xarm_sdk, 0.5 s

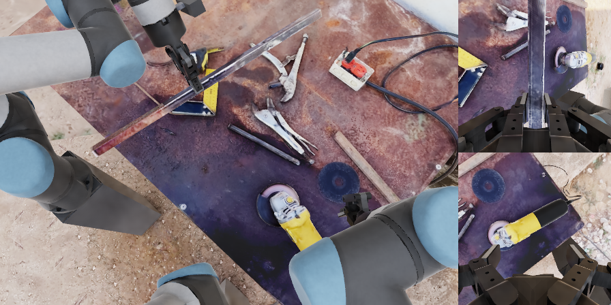R 328 -288 292, -3 -1 -100, -64 -76 3, 85. L 381 153 227, -12 -63 -77, -21 -74 64, 19. Camera 175 -143 909, 20 18 -96, 68 -73 0
right.set_servo_cartesian([328.4, -287.9, 292.2, 178.5, 1.0, -40.2])
right.set_gripper_position(849)
left.set_servo_cartesian([381.2, 152.8, 226.6, 140.5, -2.3, -13.6])
left.set_gripper_position(187)

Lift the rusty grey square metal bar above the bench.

right.set_servo_cartesian([328.3, -287.9, 292.1, 178.5, 1.0, -40.2])
left.set_servo_cartesian([408.9, 179.3, 252.4, 132.9, -1.1, 8.6])
left.set_gripper_position(2)
